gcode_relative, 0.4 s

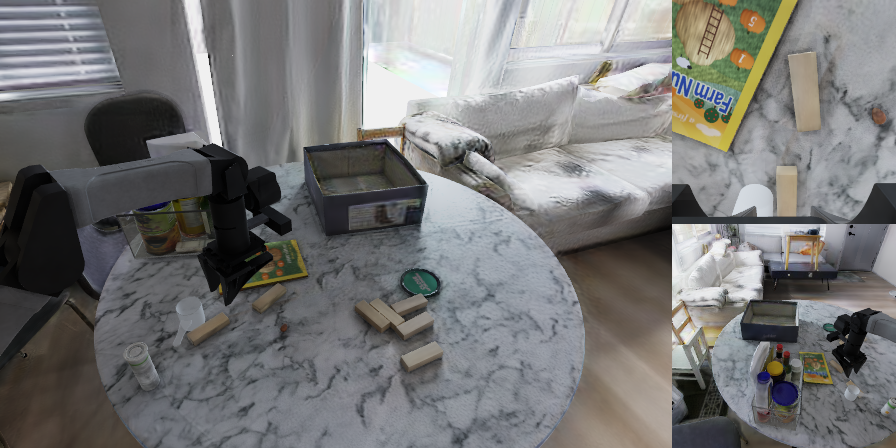R 429 -55 73, -2 1 -100, -16 -99 0, 47. Camera 148 -518 583, 67 47 -58, 58 -81 1

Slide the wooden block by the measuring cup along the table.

G91 G1 X-0.8 Y-0.4 Z-0.2 A0.0 B0.0 C0.0 S47.3
